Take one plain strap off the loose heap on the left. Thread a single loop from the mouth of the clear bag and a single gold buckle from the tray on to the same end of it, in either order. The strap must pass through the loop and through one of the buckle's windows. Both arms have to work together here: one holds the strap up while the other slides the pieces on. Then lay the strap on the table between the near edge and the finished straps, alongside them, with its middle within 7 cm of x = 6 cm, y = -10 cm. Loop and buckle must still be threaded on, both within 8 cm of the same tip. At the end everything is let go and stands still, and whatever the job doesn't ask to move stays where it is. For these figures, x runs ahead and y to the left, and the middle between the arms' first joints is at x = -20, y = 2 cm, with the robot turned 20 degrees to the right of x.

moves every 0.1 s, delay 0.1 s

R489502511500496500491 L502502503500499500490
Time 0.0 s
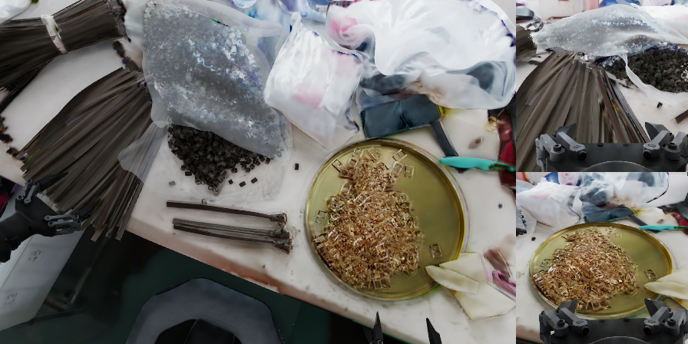C576 R568698234510558581599499488090e512657100 L416698294550557565580498440090e359650157

R478504521499493500491 L503504506501499500490
R473503527499491500494 L505505508501499499493e492501509
R482500518500494500500e527496500 L503503505e489495508
R483501517500494500491e530494500 L504504503500500500489
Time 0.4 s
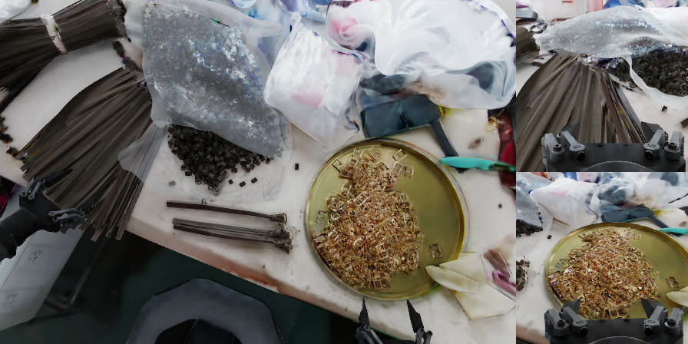C576 R561699242503558581600499498082e519658101 L417699297549556567581498441081e358651159

R476506520499492500491 L504506505500499500489
R472504526499491500494 L505505508501499500492
R483502517500494500500e529500507 L503504505e491497508
R483502518500494500491e532497508 L503504505500499499490e489495509
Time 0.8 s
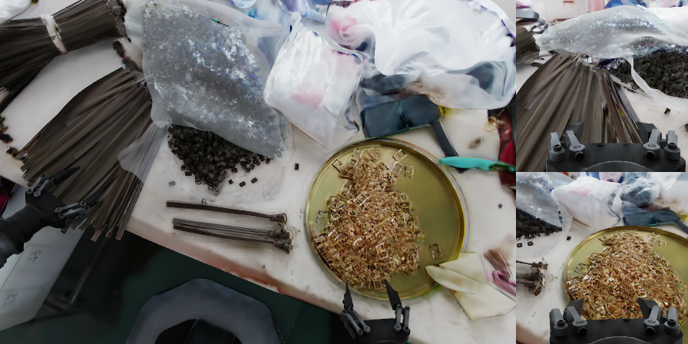C576 R552700251494559581600499508073e531659104 L418700299548555568582499443071e356652161

R478507520498492500491 L503506505500499500490
R473504526499491500494 L505506506500499500493
R484502517500494500500 L504503505
R483503517500494500491e532497515 L503503505500499499489e492498508
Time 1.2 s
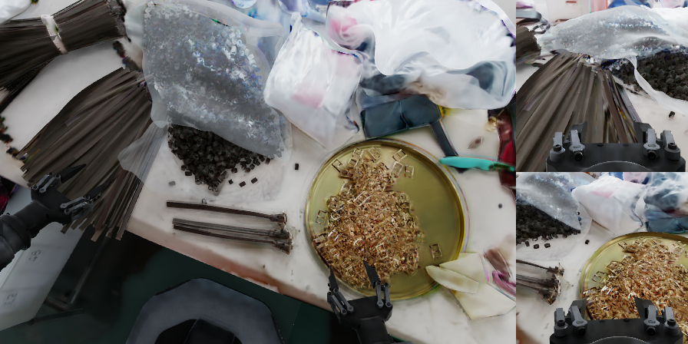C576 R543702258486560579598499518065e544660111 L420702301548555569583499444062e354652165

R478506522499492500491e542497523 L503505507501498500489e491498510
R473506525499490499494 L505507506501499500492
R484504516500495500500 L504504503
R484503517500495500491e527499522 L503503505500499500489
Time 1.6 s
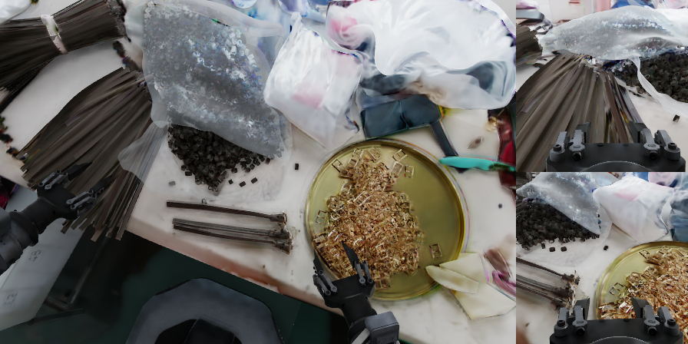C576 R535704266479561576596499528057e557661120 L421703304546554570584499446051e352653168

R478506522499492500491e535499532 L504504507501499500489e493501511
R475506525499490499494 L505505508501499499493e492500512
R485504516499495500500 L503505504
R484504517499495500491e520500527 L503503504500499500489
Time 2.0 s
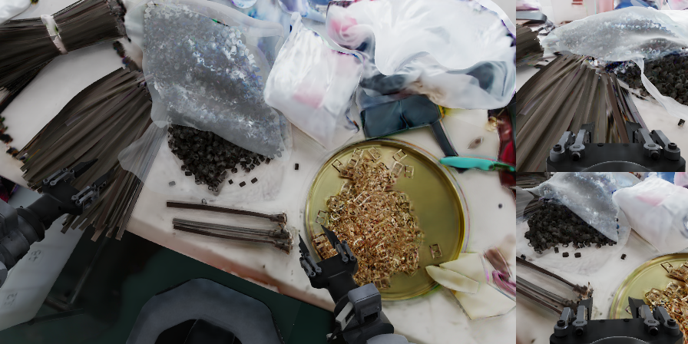C576 R527706274471562573593499537049e566663132 L422705306545553572585499447042e351654171

R478506522499492500491e524501537 L504503505501499500489
R475507526500491499494 L505505506501499500492e496502510
R484505516500495499500 L503504504e493498509
R483504516499494500491e513500529 L506504505500499499492
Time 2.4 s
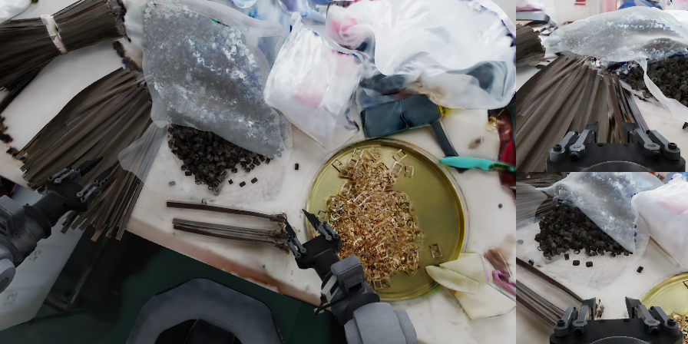C576 R518708282465562570589499546040e572665145 L423706308544552573586500448031e351656173

R479506522499492500491e515500539 L508506508501498499492
R479507525499492499494 L510507509501498499495
R484505516499494500500 L507505506e497504511
R488504514500495500491 L507504505500499500494e495502512
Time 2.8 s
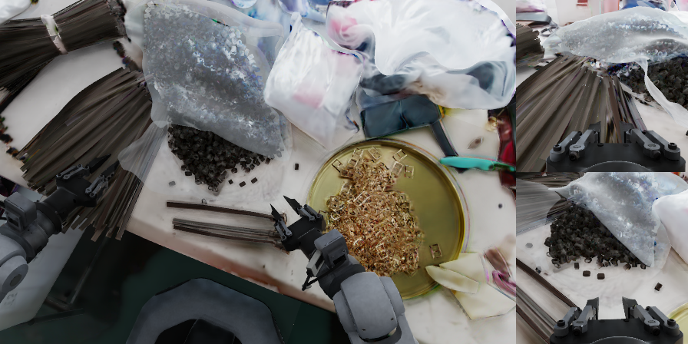C576 R510710290458564565584500555032e575666157 L426708312543551575587499451025e351658176

R488504514500496500491 L508505505501499500494
R488503513500496500494e509494524 L509505504501500499495
R491503510499497499500e513489522 L507505504
R495504508499498499500 L505504504500499500500
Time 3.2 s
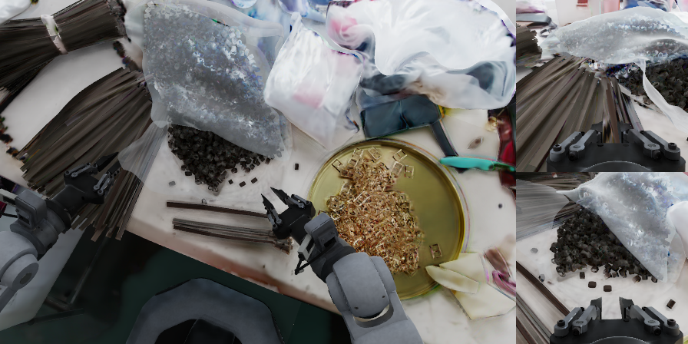C576 R506711295454564562581500559024e576667165 L429710313542550576587500451019e350660180

R494502506500498500500 L504503503
R495502505500498500500 L504502502e495499508
R495501505e509489513 L503502502e494497509
R496501505500498500500e512486514 L503502502501500500500
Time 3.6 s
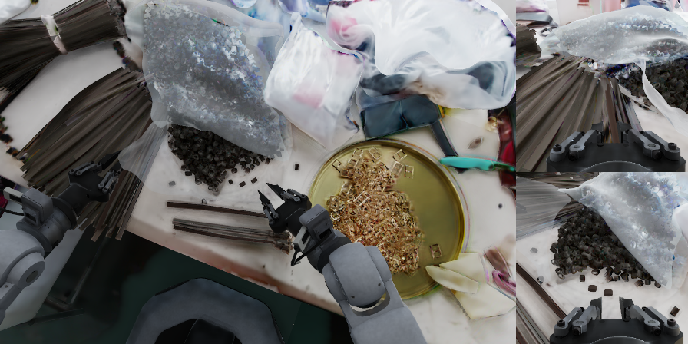C576 R503712297453564561579501561024e578665170 L430710315541550576588500452019e350661182

R498502504 L503502501
R497502504 L503502501
R497501503500499500500 L502501501
Re507490507 Le496498505
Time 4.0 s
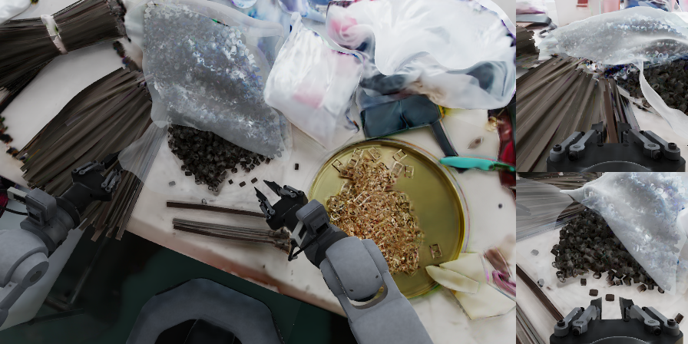C576 R502712298452564560578500563024e580662173 L431711315541549576588500452019e350661183

Re507490506 Le496497505
hold
hold
hold
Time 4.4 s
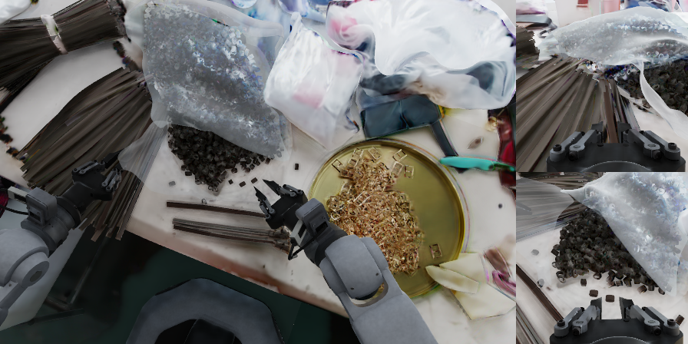C576 R502712298452564560578500563024e581661175 L431711315541549576588500453019e349661184

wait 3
R499502501 L501501502
R498504502 L502502504
R497505503 L503502505
R498503502e506491508 L502501504
R499503502500501500500e508488508 L502502504
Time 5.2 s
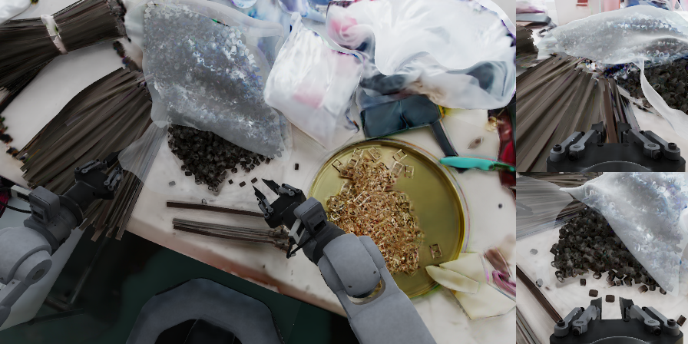C576 R501714299451564560578501563024e581661176 L432712316541549576588500453019e349662185

R500505502 L503502505
R498506502 L503502505e496500511
R498504502 L502501504e494498511
R499503502500501499500e505492507 L503501504
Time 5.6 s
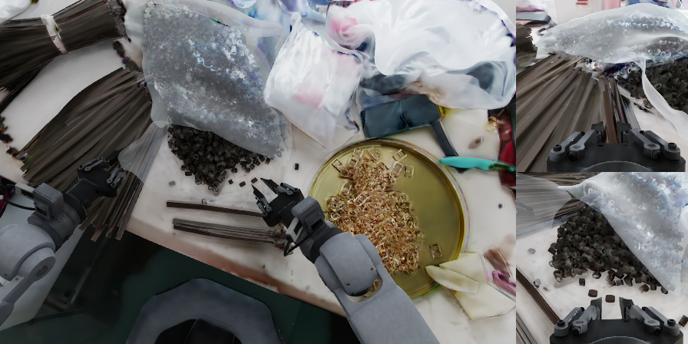C576 R501715300452564560578500562024e583658178 L433713318541550576588500453019e349663188

R498504503e506490509 L503502504
R498505502 L503501505
R499504501 L502501504
R498504502 L502501504
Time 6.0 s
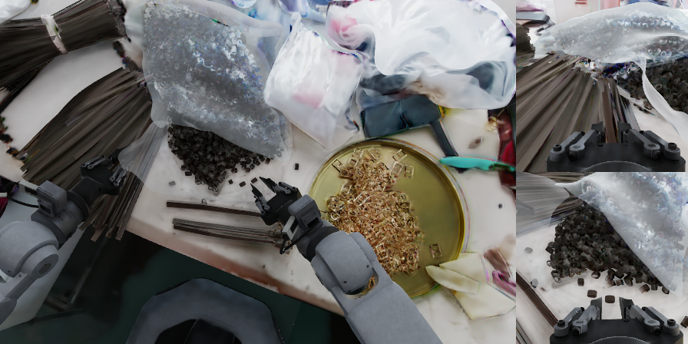C576 R500717301453564560579500562024e584656181 L434714319541550576588500453019e349663190

R498504503500501500500e503494507 L502502504e497500509
R498505503e504492508 L503502505e497500511
R499504501 L503501504
R500502500 L502501503
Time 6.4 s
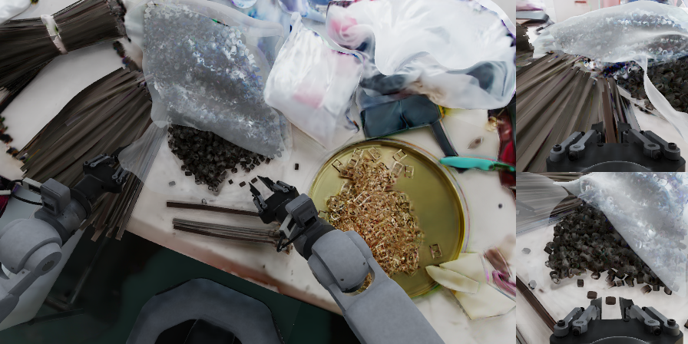C576 R499719302453564561579500561024e585655183 L435715320541550576588500453019e348663192

L501501503
Re505491505 L501502503
Re506489506 L501502503
R500500500 L500500500
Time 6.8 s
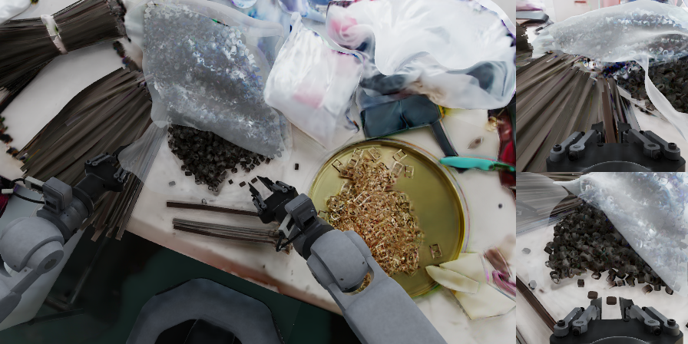C576 R499719302453564561579500561024e585654184 L435715321541549577588500453019e348664193

R500500500 L500500500
hold
hold
hold
hold
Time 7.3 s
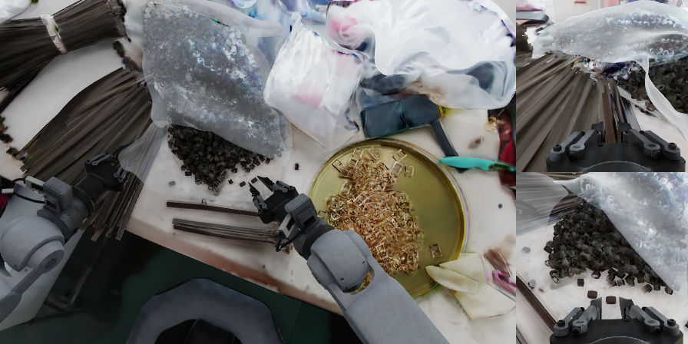C576 R499719302453564561579500561024e586653184 L435715321541549577588500453019e348664193

hold
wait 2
R500501500
R500503501
R500504501
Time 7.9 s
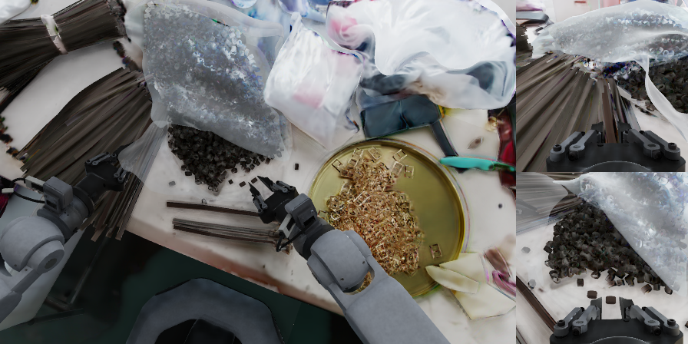C576 R499719302453564561579500561024e586652185 L435715321541549576588500453019e348664193

R499505500
R499506499e503493506
R500500500
R500500500500500500500
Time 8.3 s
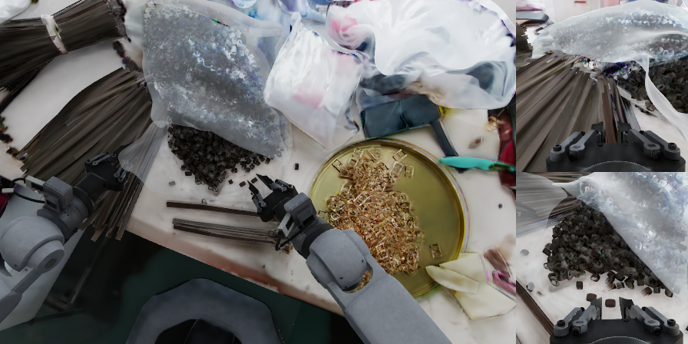C576 R499719303453564561579500561023e586651186 L435715321541549576588500453019e348664193

hold
R499502499
R500502497
R501501495 L500501500
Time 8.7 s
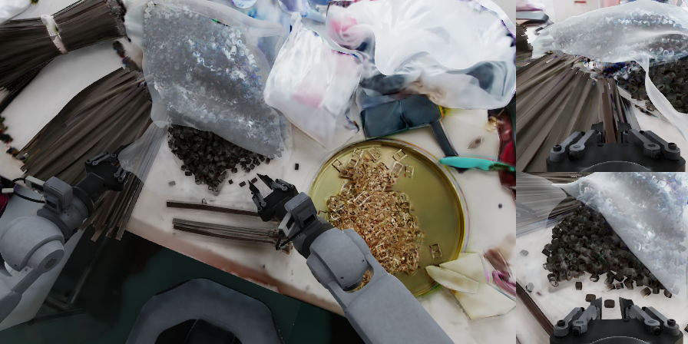C576 R499718303453563562580500561023e587650186 L435715321541549576588500453019e348664193

R501501494
R500500496500500500495 L500502500500500500492
R499501498500500500495e502496501 L500501500500500500492
R499501498500500500490e502496502 L500501499500500500489
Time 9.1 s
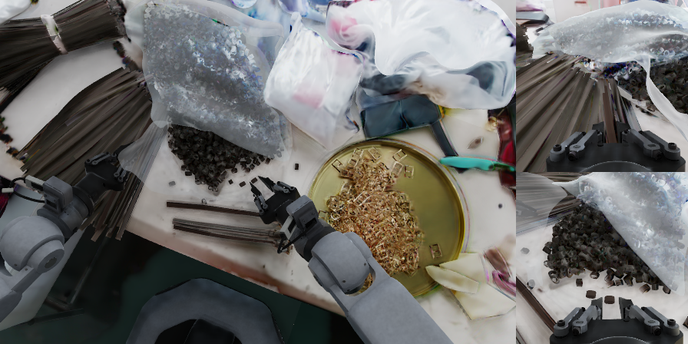C576 R499719301453563562580500560020e587650185 L435715321541549577588500453013e348664193

R499500499500499500490 L501501498500500500491
R499500500500500500492 L501501499500500500493
R500500501500500500494 L500501499500500500494
R499500500500500500495 L500501499500500500495
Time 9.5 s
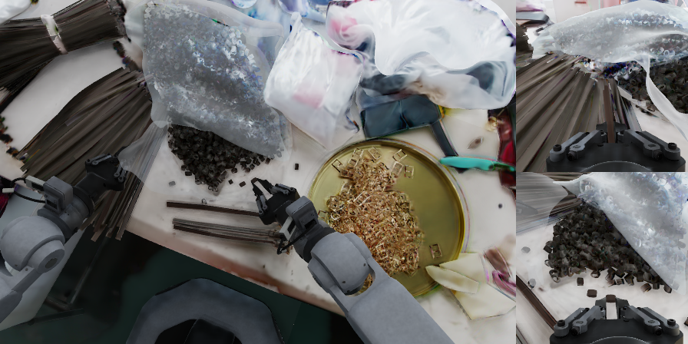C576 R499719301453563562580500561013e588649185 L435715321541549577588500453009e349664193

R499500499500500500495 L500501499500500500495
R499500500500500500505
hold
hold
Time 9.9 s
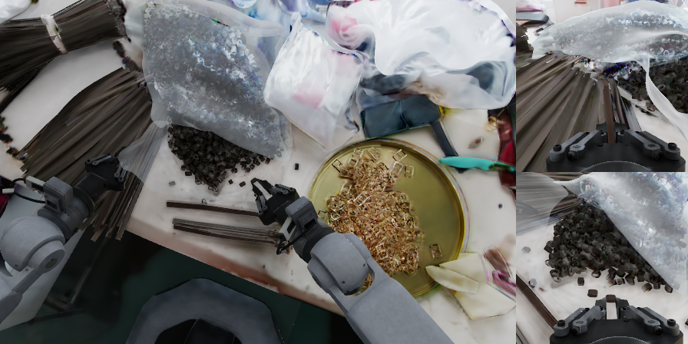C576 R499719301453564562580500561013e588649185 L435715321541549577588500453008e348664193

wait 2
R502493498 L493492495
R503486496 L485484491
R505482496 L478474495
R504482496 L476468499
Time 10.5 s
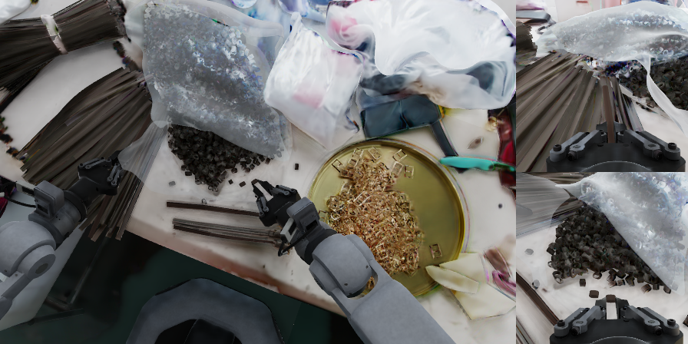C576 R500716300453564561580500561013e589647184 L431713318541550576588499453008e346660190

R503488497 L484476501
R503488494500498500500e507484498 L485475502
R506485490499496499500e509479497 L483469501
R507486491500496499500 L484469503e489479497
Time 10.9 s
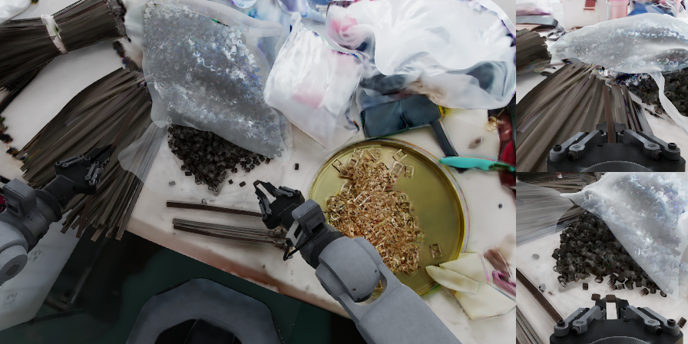C576 R501710298452564560579500562013e591643182 L424704317541550576588499453008e342653186

R505487491500496499500 L492468499502505500493e486473499
R505487488499495499500 L497463495502510499493
R506485489499495499500 L496459495502511499493
R508485489499495498500 L502461492502512500493
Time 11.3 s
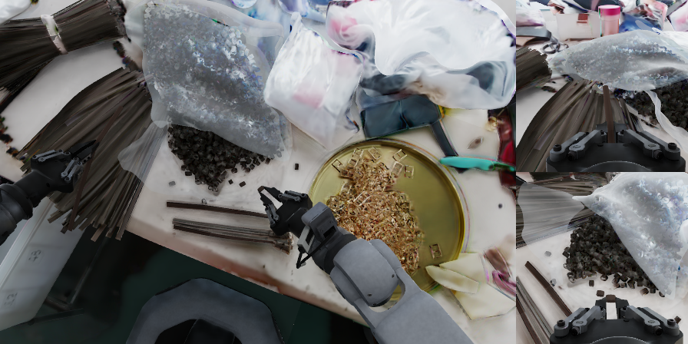C576 R504704293449565555574500568013e594636179 L421690314551549571582497443008e338642184

R508484489500495498500e506479493 L507463490502512500493
R507485490500496499500e506479493 L509465491503511500493
R507485485499495499500 L515474489503514499493e490479509
R508481483499493498500 L521480487502517498493e487479517
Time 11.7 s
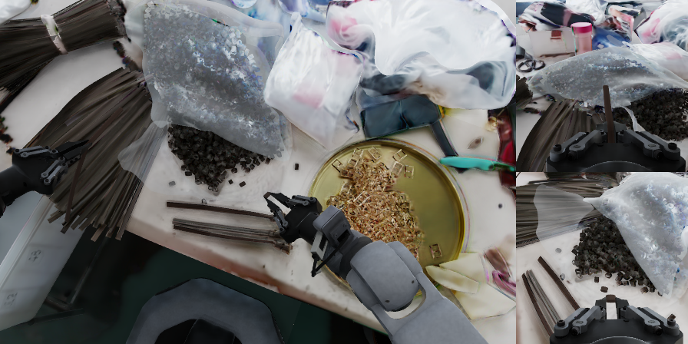C576 R506698287446567551568500573013e596629176 L426678309564547561570497428008e335635185

R511479483499493497500 L525489487501518499493
R510478484499494498500 L529492487502518499493
R510479484499494498500 L532495486502518499493
R510479484500493498500 L533496486502518498493
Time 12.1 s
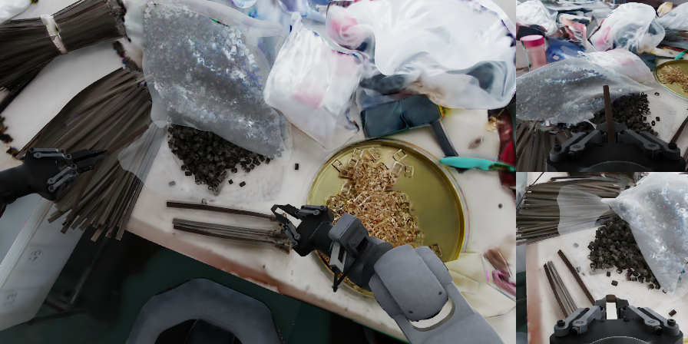C576 R510691281443569544562500579013e597623171 L436675303577546544551497414008e331629192

R507486491500496499500 L522496492502511499493
R507486491500496499500 L521497492501511499493
R507483485499494499500 L530496487501515498493
R508486492500497498500 L522496492502511499493
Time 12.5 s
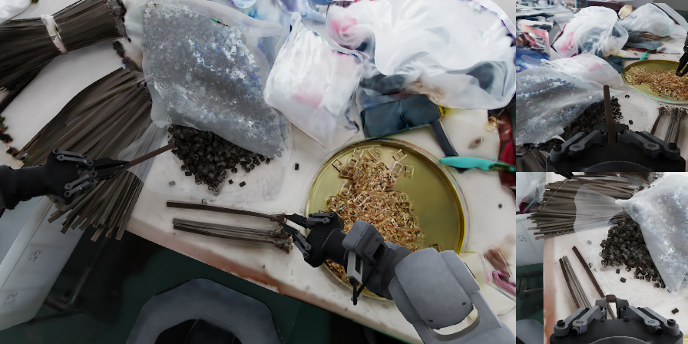C576 R512685275441571539555500583013e597619167 L446675297585544528533496406008e329627204

R507486492500496498500 L522497491502512499493
R507483485499494499500e500487491 L530496487501516498493
R508486492500497499500e500488493 L522496491501511499493
R508488490500496499500 L521497491502511499493
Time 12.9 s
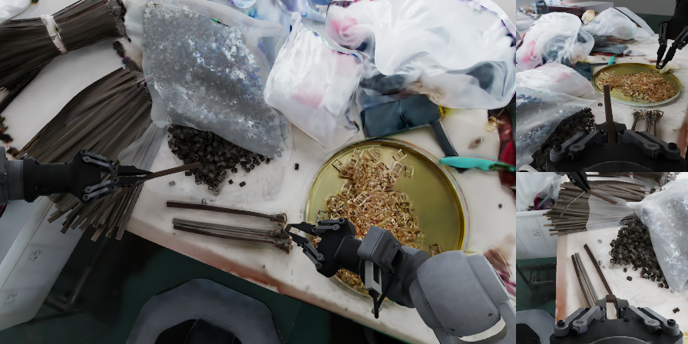C576 R516678270440572535550500587013e597615163 L457675292590542511514496401008e328621221

R507485484499494499500 L529496487502515498493
R507488491500497498500 L522497491501512499493
R503488495500496498500 L522499490501512499493
R499486490499494499500 L529498487501515498493
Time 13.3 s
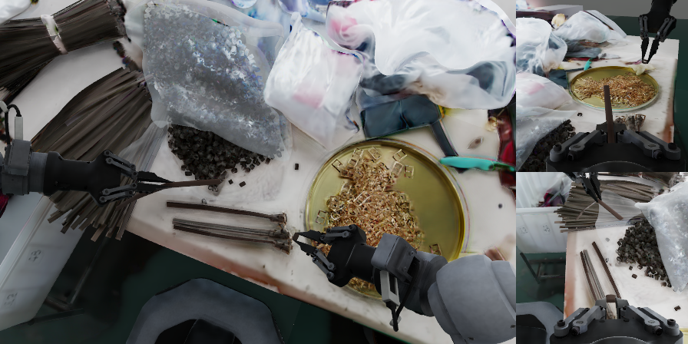C576 R517674265439574529543500590013e597613161 L466675287592539495496497400008e331613238

R500488495500496499500 L521498490501511500493
R496496501 L518500491501510500493
R492499504 L523498489501512499493
R489499503 L523499490502512499493
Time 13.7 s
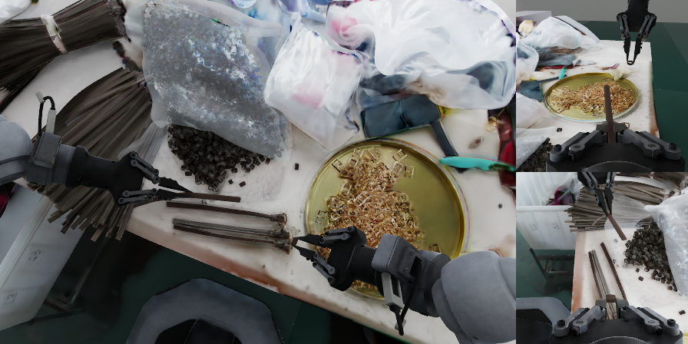C576 R515671264438574526540500592013e597613162 L476674282590538480479498402008e338602255

R494499502 L513499495501507499493
R495500502 L510499495500506500493
R495501502 L512497495501506499493
R495501502 L513496495502506499493
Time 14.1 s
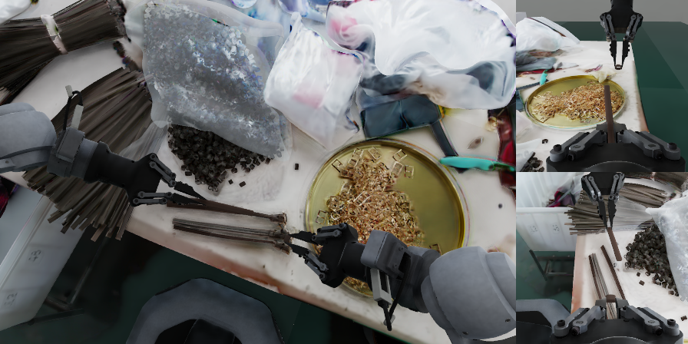C576 R513671265439574527540500592013e597613164 L480675280588538472471498404008e345597265

R495501501e501494504 L510497495501505499493
R496501501e501493504 L509496496500504499493
R498501500 L508497497500504499493
R497500500 L508497497501504499493
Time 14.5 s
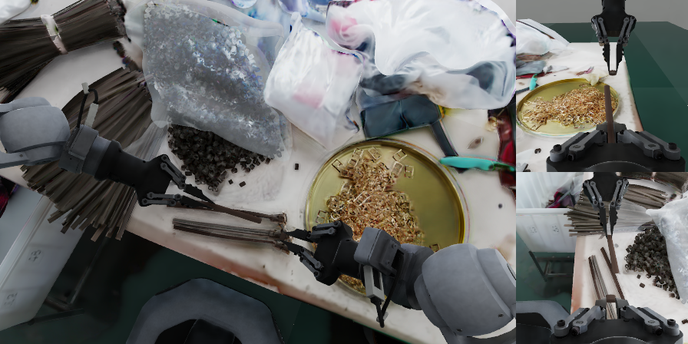C576 R512671266439574527540500592013e598611166 L483675278586538466464499407008e351595271

R497500501 L507497498501503499493
R497500501 L507496497501503499493
R498500501 L506496497
L505496498
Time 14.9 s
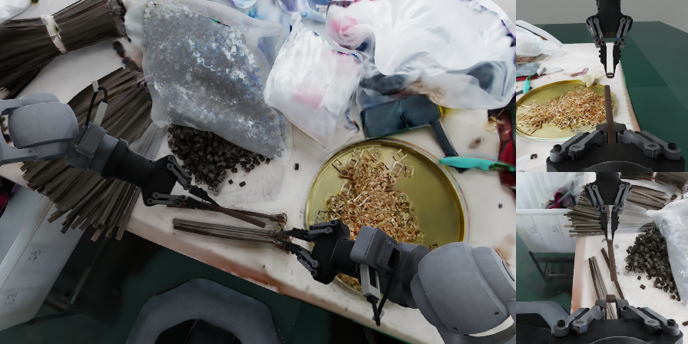C576 R511671266438574527540500592013e598611167 L485675278585538464461499408008e353594273

L503496499
L503496499
L503496499
L502496499
L502497499
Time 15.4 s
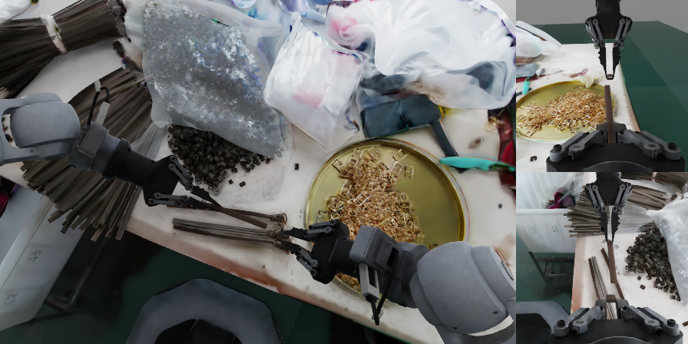C576 R511671266438574526540500592013e598611167 L486674277585538463461499408008e354594274

L501498500
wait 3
R499500501
R499499503
R498499504
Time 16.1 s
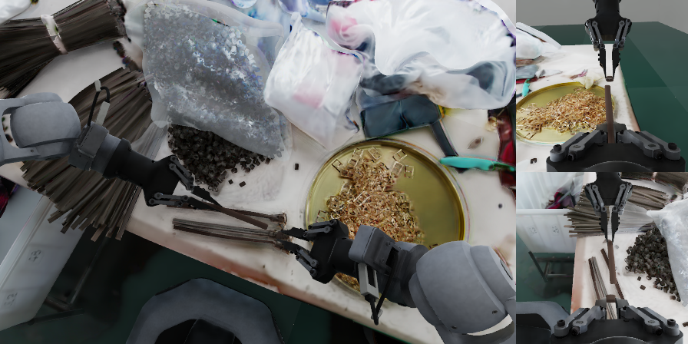C576 R510671267438574526539500592013e598611168 L486674277585538463461500408008e354594274

R499499505
R498499505
R497500504
R497500502e500492504
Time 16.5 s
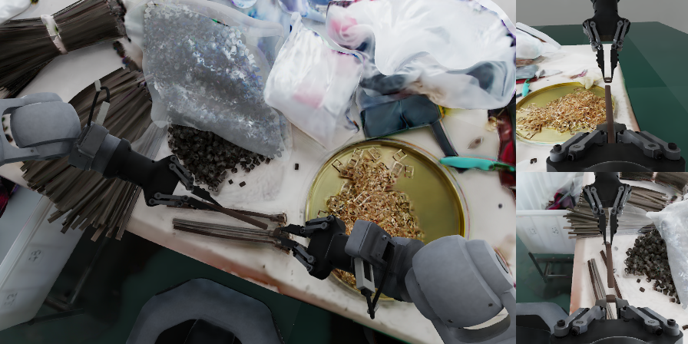C576 R509671268438574526539500592013e598611170 L486674277585538463461500408008e354594274

R496500502e500491504
R496501502
R496501501
R497501501
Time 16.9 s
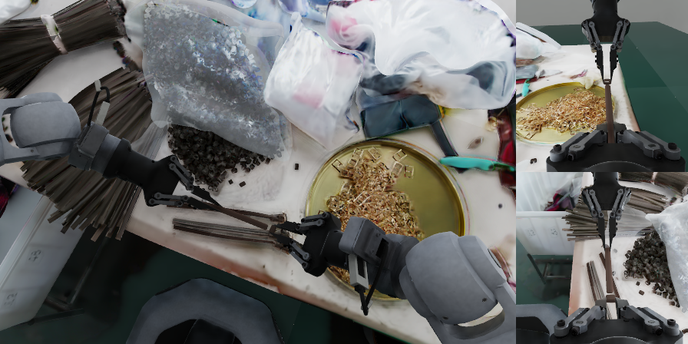C576 R507671269438574527540500592013e598609172 L486674277585538463461500408008e354594274

R497501501
R497502501
R497502501e500492504
R496502500e500490504
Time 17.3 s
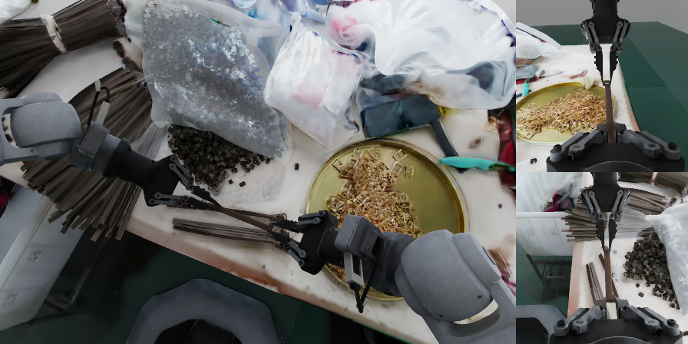C576 R506671270439574527540500592013e598609173 L486674277585538463461500408008e354594274

R500500500
R500500500
hold
hold
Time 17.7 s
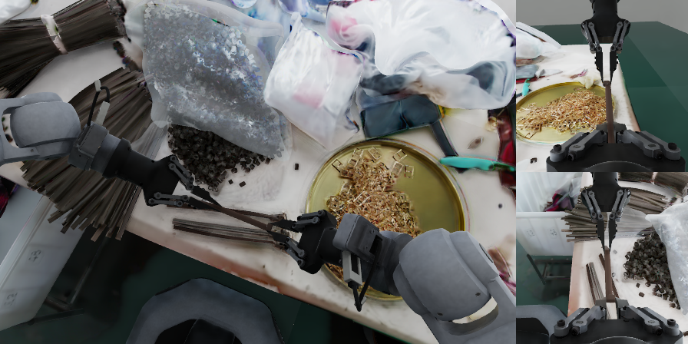C576 R506671270439574527540500592013e598607173 L486674277585538463461500408008e354594274

R502500499
R504500498
R503500499
hold
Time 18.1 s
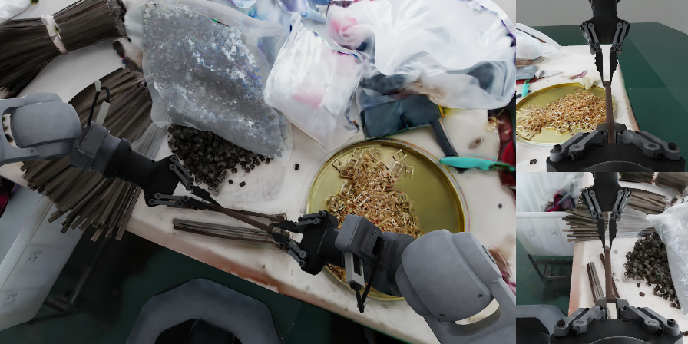C576 R507671269438574526539500592013e598607173 L486674277585537463460500408008e354594274

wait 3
R500499500
R499499500
R498500501
R497500501
R496500501e500492503
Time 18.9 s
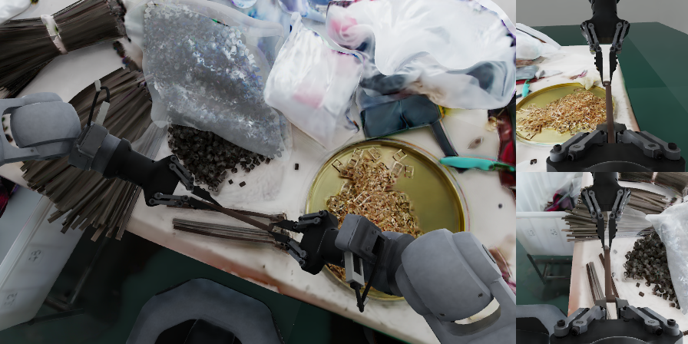C576 R507671270439574527540500592013e598607173 L486674277585537463461500408008e354594274

R495500501e500490504
R494500501
R500500500
R500500500500500500500 L501499498
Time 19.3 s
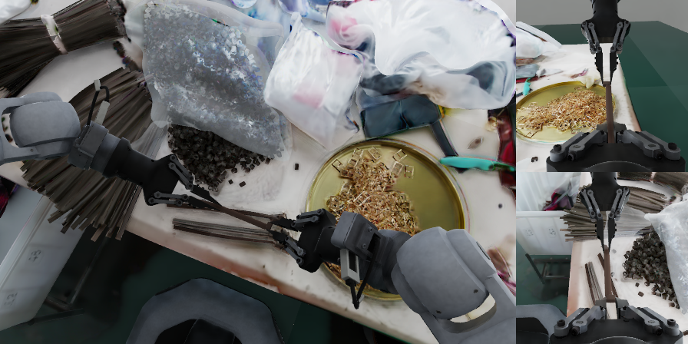C576 R506672270439575527540500592012e598604174 L486674278585538464461500408008e354594274

L501498498
L501499499
R500499499
R502499499
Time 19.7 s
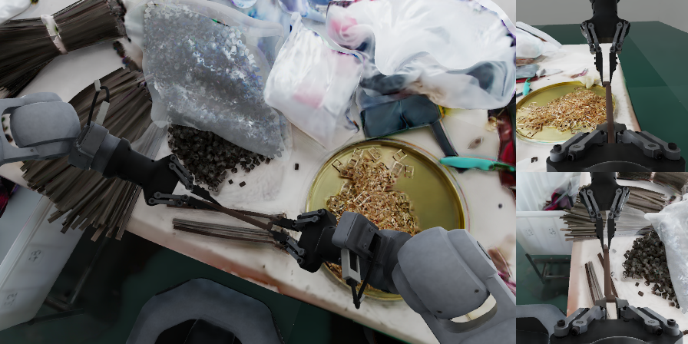C576 R506672270439575527540500592012e598604174 L486674278585538464461500408008e354594274

R502499499
hold
hold
hold
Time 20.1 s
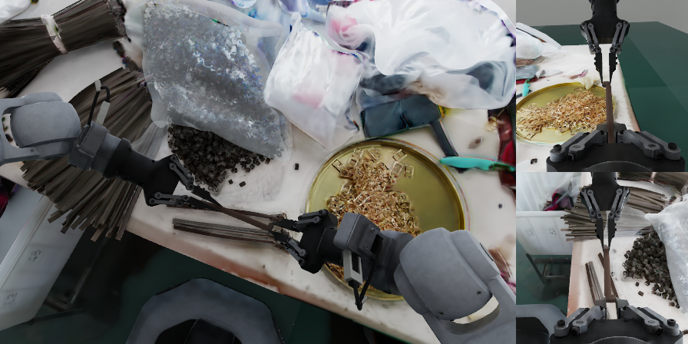C576 R507671270439575527540500592012e598604174 L486674277585537463461500408008e354594274

R500500499
R499499498
R498499499
R497500500
R497500501
R496500500e499491504
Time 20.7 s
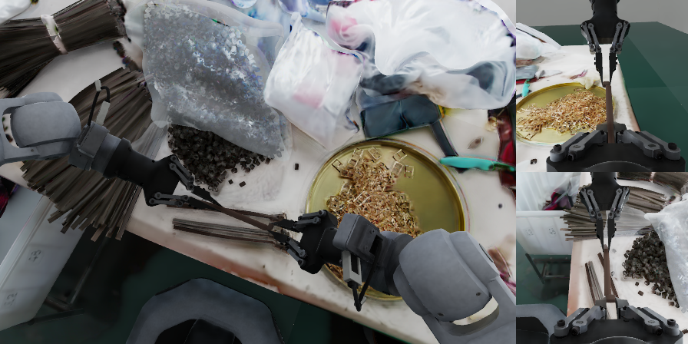C576 R507671270439575527540500591013e598604174 L486674277585537463460500408008e354594274

R494500501e499490505
R500500500
R500500500500500500500
hold
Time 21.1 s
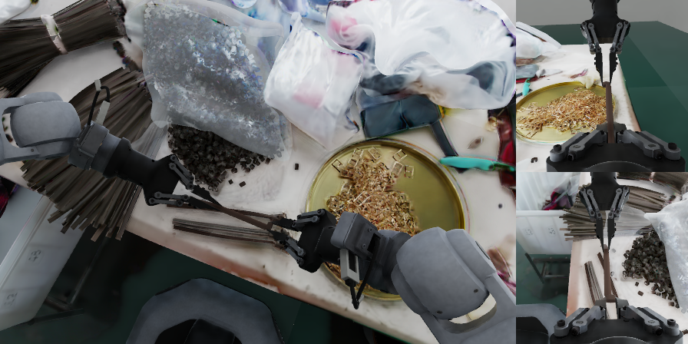C576 R506672270439575527541500591013e598602174 L486674278585538464461500408008e354594274

hold
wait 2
R501499499
R503499497
R503499497
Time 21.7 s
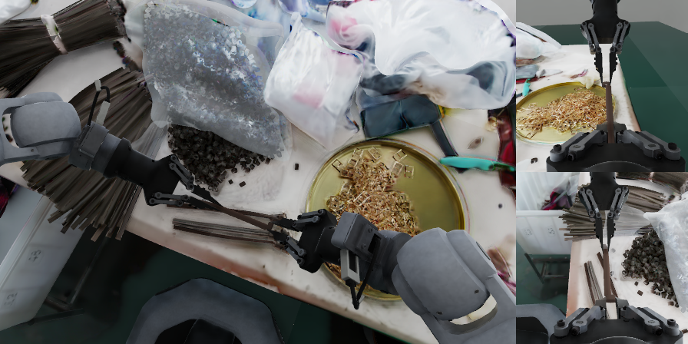C576 R507671270440575527541500591013e598602174 L486674277585537463460500408008e354594274

R504499497
R504499495
R503499496e499493495
R500500498e499491500
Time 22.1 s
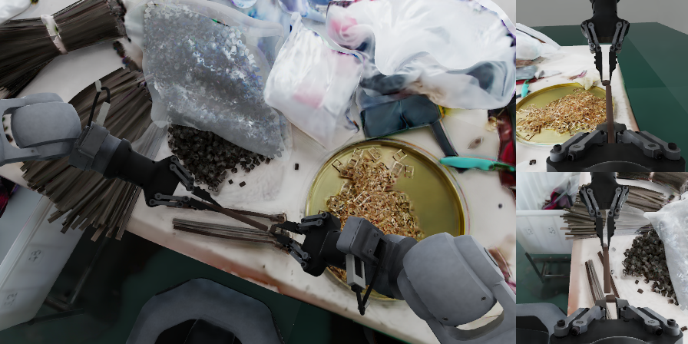C576 R508671269439575527541500591013e598601172 L486674277585537463460500408008e354594274

R499501500
R498501500
R498501501
hold
